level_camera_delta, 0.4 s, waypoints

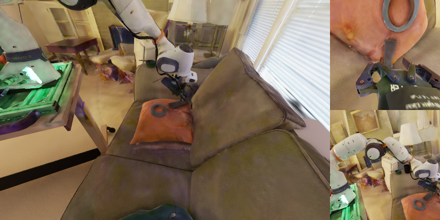R 88 494 667, -3 98 22, -63 -19 75, 76. Camera 685, 1 68 74, 100 -1 0

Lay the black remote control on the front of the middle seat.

R502568513501499498501
